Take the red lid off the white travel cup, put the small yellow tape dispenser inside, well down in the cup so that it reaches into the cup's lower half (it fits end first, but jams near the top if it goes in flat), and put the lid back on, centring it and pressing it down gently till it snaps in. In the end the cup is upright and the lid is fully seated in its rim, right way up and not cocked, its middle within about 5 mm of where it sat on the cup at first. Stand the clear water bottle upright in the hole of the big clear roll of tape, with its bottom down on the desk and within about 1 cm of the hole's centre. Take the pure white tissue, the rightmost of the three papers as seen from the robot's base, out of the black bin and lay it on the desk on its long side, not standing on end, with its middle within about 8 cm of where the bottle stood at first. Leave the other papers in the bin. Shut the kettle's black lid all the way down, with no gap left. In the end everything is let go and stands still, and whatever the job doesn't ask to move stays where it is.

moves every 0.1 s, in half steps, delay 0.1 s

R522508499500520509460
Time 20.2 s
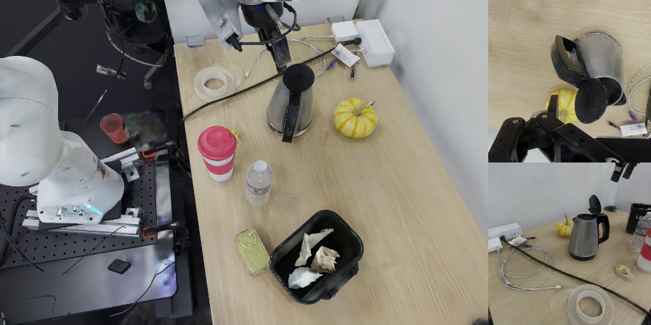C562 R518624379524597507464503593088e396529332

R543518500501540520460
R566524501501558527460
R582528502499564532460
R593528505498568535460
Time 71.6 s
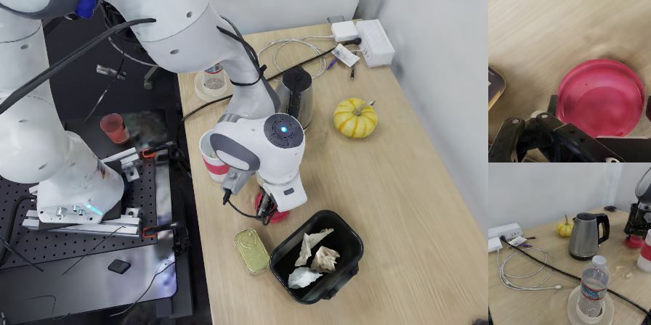C562 R519697321501600500540499592088e447544343

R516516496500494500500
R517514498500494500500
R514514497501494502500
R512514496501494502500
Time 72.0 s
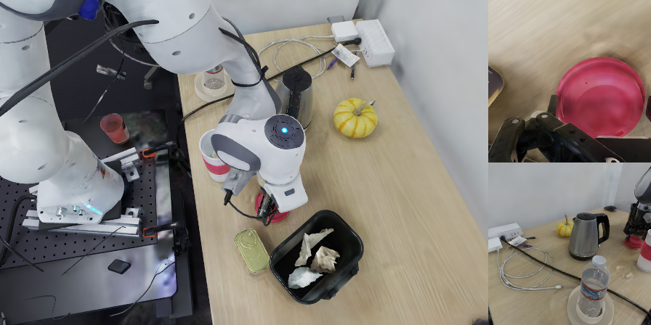C562 R520697321501600500539499592088e448545343

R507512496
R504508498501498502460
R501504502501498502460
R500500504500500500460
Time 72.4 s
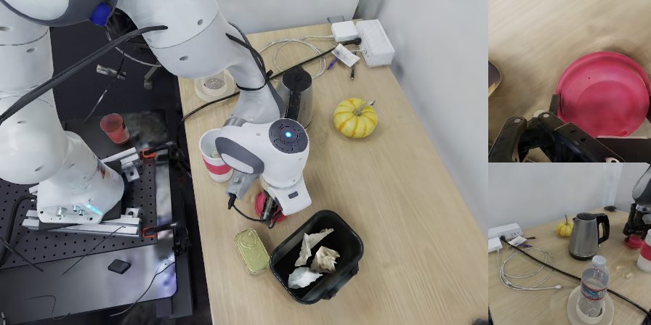C562 R521699320501600500537499593084e450546343

R497500504500500500460
R497500504501500502460
R496500502501500502460
R496500502
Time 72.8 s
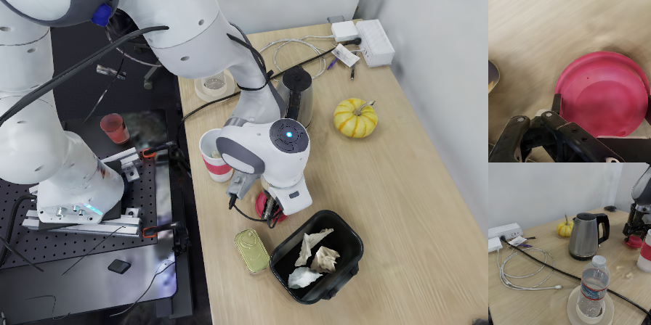C562 R522699320501600500537499593083e450546343

R496500502
R496500502
R496500502
R496500502
R496500502
R496500502
R490446507501496502490
R485392510499490503490
R474342519498480501490
R462308531502476499490
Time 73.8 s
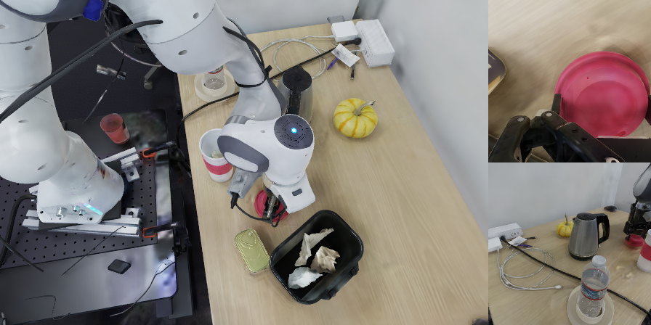C562 R521694320498600499532502595083e446544342

R444298543504472500490
R429302549507470501490
R420312554507468501490
R415320557506466499490
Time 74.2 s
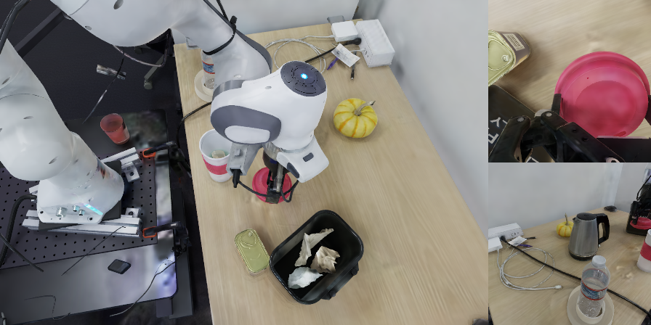C562 R518667324495600497516504599083e425533331

R392364573504466500490
R373406590502464499490
R360476599501464497490
R355528602499464498490
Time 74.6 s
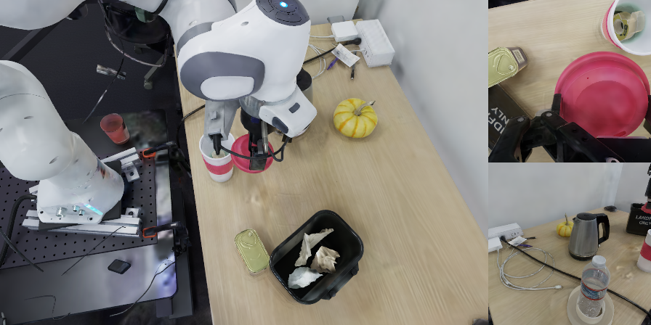C562 R504647334492600498496501600083e403530317

R381562579499472498490
R412576556498480496490
R456556532500490491490
R484534517502496490490
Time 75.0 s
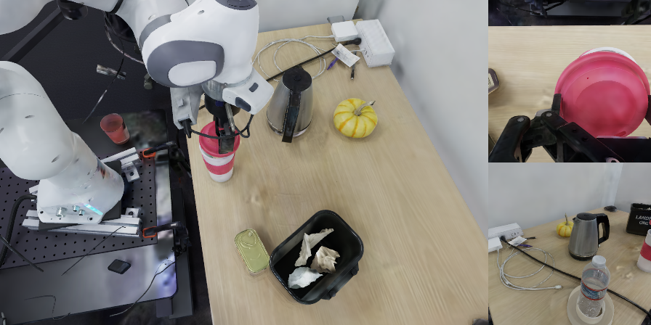C562 R486654345488599496481501598083e395531313

R499514512501500488490
R507504510501502488490
R507502510501502488490
R506502508501502488490
